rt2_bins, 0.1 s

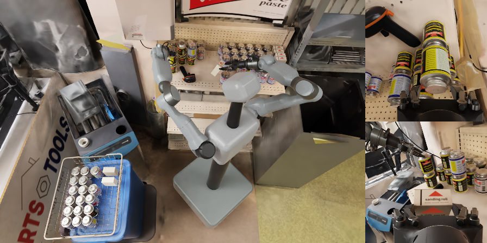R 378 -301 201, 78 45 -44, 37 -89 -26, 75. L 710 -125 194, 37 -64 -68, 87 50 0, 64. Camera -381 694 1503, 39 -33 -86, -65 -76 0

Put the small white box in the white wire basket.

0 128 128 128 128 128 128 159 125 132 133 128 128 128 71
